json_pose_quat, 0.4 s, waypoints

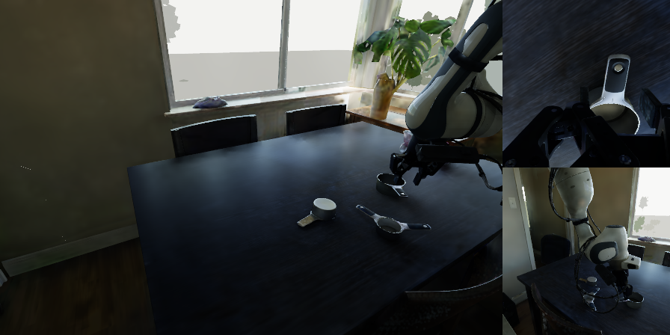R 559 -238 86, 18 -11 -98, 56 83 1, 53. Camera 195 499 475, 79 -42 -46, -47 -88 0
{"arm": {"position": [0.559, -0.238, 0.086], "rotation": [0.101, 0.292, 0.951, -0.026], "gripper": 0.053}}

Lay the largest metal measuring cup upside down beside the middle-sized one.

{"arm": {"position": [0.561, -0.235, 0.058], "rotation": [0.099, 0.292, 0.951, -0.026]}}
